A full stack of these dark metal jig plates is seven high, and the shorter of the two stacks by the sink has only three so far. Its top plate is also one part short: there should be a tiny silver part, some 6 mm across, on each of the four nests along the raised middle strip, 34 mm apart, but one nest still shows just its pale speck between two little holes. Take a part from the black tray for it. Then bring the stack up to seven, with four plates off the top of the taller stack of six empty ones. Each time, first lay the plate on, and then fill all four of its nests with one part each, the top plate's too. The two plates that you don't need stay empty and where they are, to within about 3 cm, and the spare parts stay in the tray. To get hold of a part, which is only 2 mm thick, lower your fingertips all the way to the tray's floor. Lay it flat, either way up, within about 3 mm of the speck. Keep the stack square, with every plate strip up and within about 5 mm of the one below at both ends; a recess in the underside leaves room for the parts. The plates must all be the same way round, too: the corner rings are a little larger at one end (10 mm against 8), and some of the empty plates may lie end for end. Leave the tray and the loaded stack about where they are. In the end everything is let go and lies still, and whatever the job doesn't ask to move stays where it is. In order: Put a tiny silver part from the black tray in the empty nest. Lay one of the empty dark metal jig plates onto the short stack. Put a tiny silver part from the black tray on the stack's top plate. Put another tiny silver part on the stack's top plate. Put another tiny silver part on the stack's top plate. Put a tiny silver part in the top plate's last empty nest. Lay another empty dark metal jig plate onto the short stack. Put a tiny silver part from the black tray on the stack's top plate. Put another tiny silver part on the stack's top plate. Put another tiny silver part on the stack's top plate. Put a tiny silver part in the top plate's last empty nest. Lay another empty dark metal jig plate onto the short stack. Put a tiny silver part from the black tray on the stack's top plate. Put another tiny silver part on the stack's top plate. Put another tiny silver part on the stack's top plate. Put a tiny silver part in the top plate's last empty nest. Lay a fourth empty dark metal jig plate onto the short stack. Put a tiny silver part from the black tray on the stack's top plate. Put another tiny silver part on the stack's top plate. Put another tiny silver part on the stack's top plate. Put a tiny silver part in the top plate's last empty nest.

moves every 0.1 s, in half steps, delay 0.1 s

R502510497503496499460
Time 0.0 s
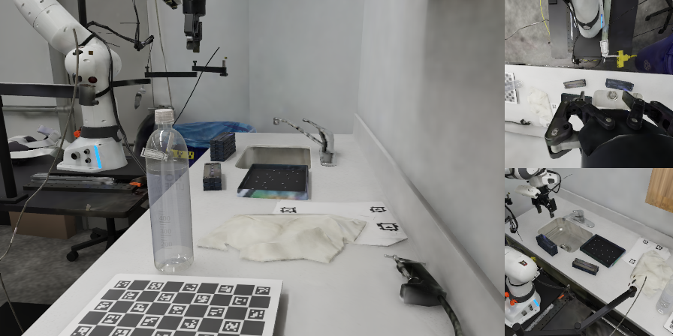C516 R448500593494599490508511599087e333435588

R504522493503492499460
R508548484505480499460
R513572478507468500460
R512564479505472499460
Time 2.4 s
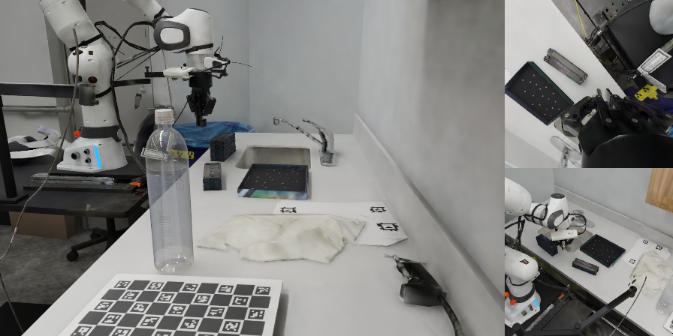C516 R455556576498600499434500575017e356427578

R513526489499484497500
R512522491500486496500
R512520491500488496500
R510520492501488494500
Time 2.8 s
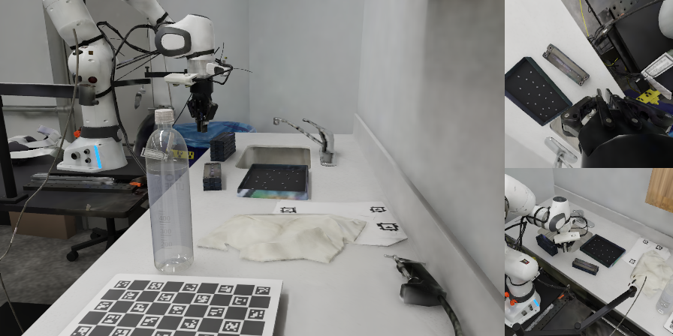C516 R456561575498600499429499570017e361426578

R510520492503488495500
R509514493500490496500
R508508495500494496500
R508504498
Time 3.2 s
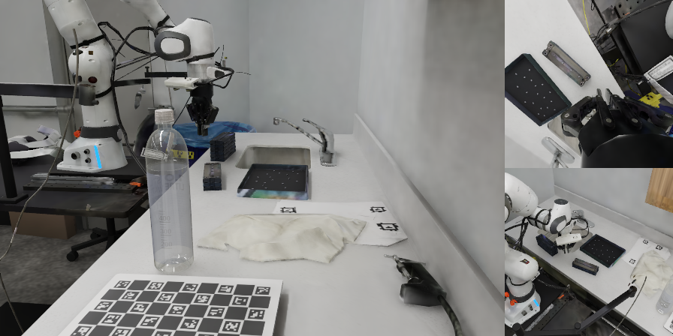C516 R456563574498600500426499568017e364426577

R508500498
R507500500
R507500500
R505500499
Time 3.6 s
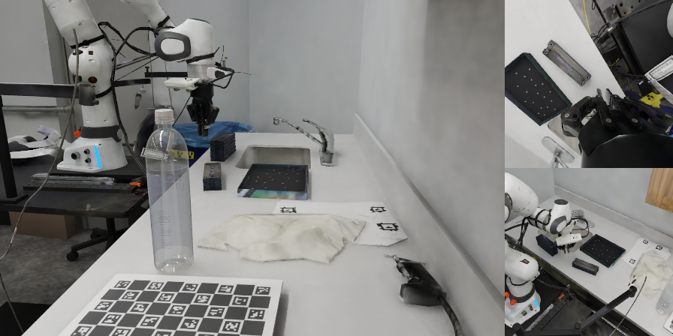C516 R457563574499600500426499567017e364426577

hold
hold
hold
hold
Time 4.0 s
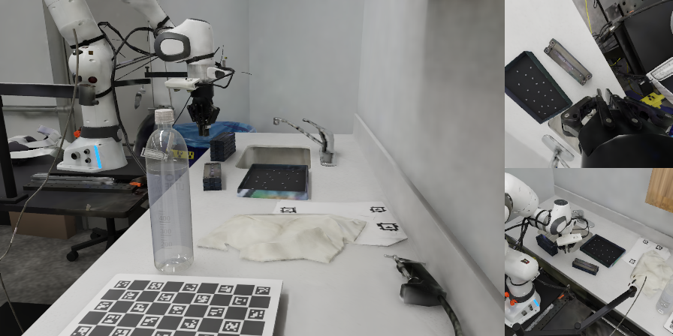C516 R457564573500600500425500566017e364426577

hold
R511502497
R522506495500504500500
R549512488499508502500
R575518480501514503500
R581520481501514503500
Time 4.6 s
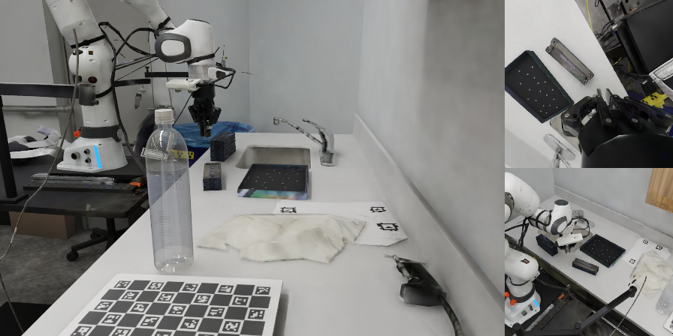C516 R460564572502600500426501567017e367425577

R593524481502518504500
R598528484501520505500
R605530484502522504500
R583526489502518504500
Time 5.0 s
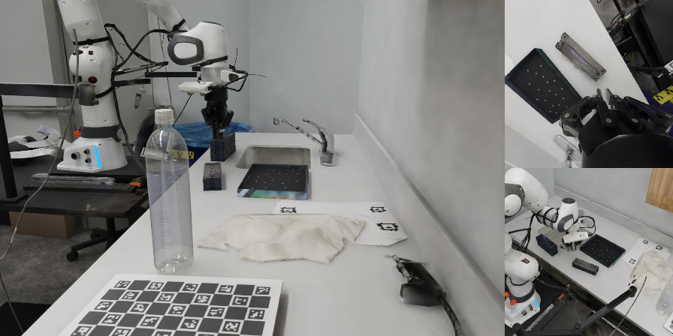C516 R471566569502600499430502571017e380426578

R586526489502520504500
R591526489502520504500
R602526486503522502500
R584522492503518502500
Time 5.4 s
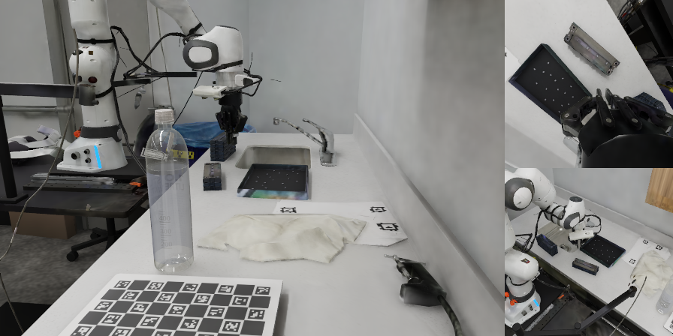C516 R482569566501600499435501576017e392428579

R585526490502520504500
R590526491502522504500
R598526489502524504500
R579522493504520505500
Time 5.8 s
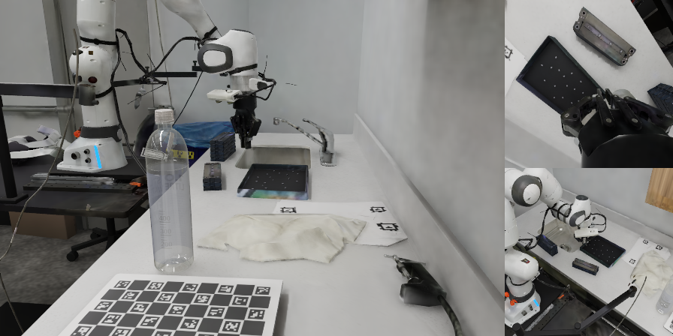C516 R493572563502600498440503580017e403431580

R580524492504518505500
R582524491506520506500
R593524488506522506500
R574520493508520507500
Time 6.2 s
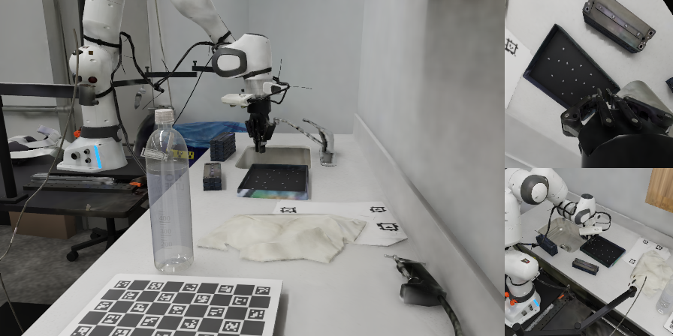C516 R504575560503600497445504583017e413436581

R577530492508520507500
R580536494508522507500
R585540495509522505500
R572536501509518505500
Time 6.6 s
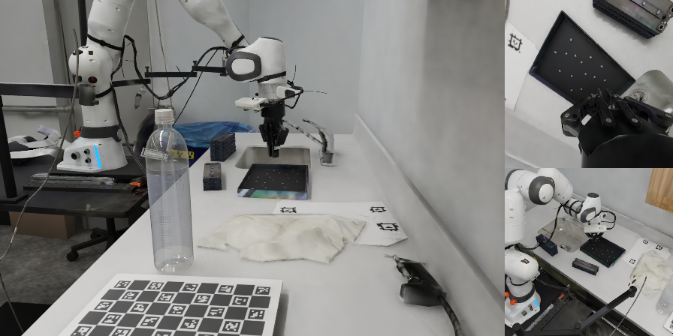C516 R515578556502600496451504587017e421442581

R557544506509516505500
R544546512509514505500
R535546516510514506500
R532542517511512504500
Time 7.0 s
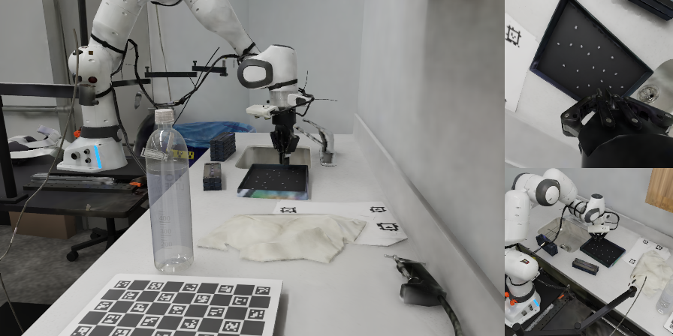C516 R522583554502600496454505589017e429448581

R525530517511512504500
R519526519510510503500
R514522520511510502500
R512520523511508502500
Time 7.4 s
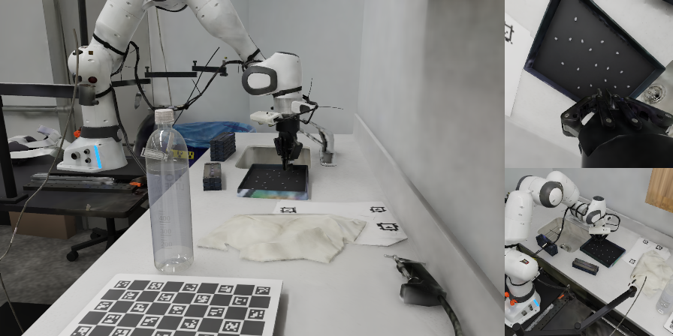C516 R524588553501600496456504589017e432452581

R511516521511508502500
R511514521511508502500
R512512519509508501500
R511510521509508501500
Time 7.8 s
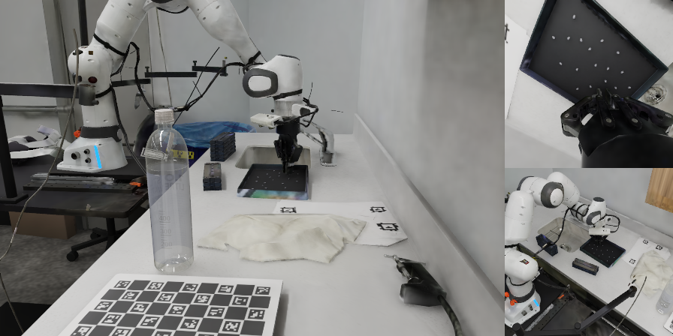C516 R524590554500600496456504590017e433453581

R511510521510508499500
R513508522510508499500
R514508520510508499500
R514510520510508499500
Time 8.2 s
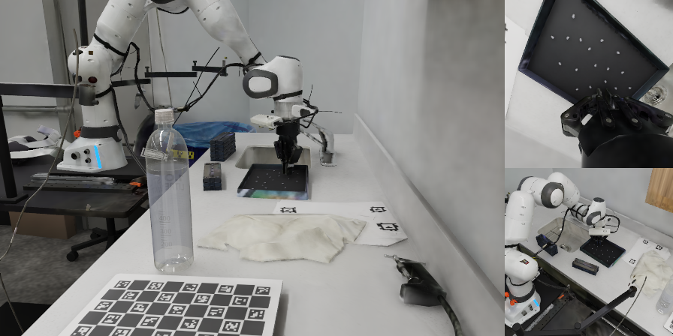C516 R524590554500600496456503590017e434453581

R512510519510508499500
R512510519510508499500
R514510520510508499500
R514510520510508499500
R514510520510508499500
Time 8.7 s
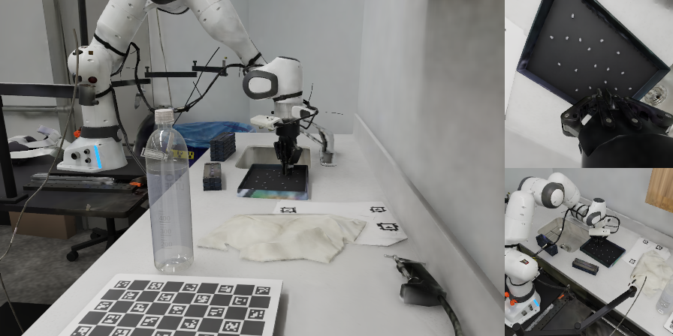C516 R524591554499600496456503590017e434453581

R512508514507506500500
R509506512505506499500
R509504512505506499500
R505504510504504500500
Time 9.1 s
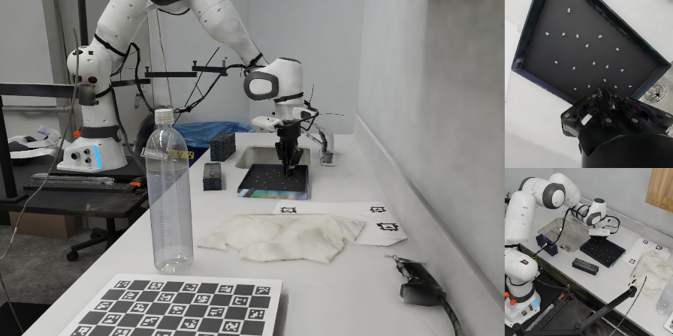C516 R525592555500600498458501591017e435454580

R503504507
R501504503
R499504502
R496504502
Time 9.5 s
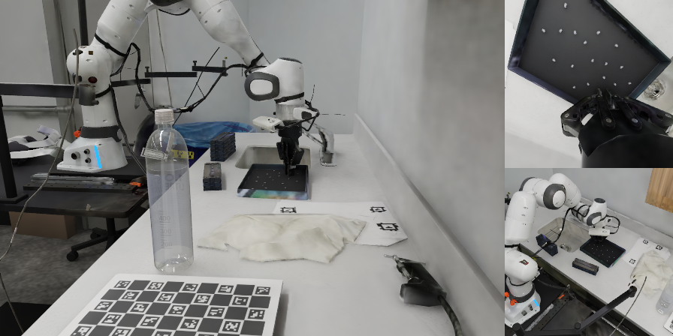C516 R526592556501600500459500591017e435454580

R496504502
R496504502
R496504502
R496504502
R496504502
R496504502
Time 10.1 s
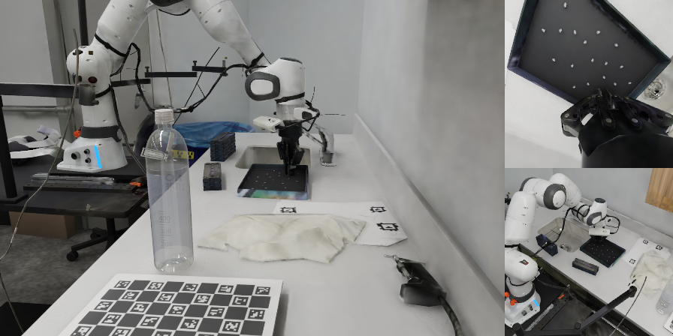C516 R526592556500600500459500591017e435455579

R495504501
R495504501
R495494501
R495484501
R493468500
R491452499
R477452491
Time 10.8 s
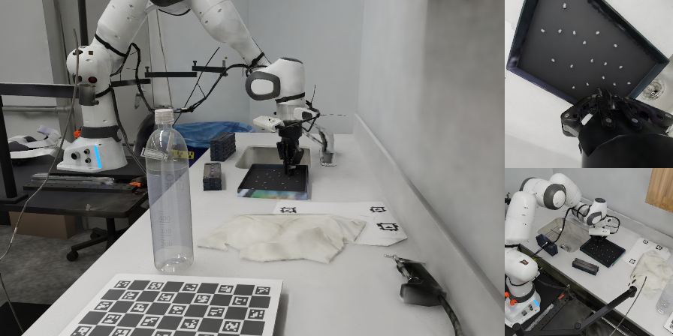C516 R525592556499600500459499591017e435454579

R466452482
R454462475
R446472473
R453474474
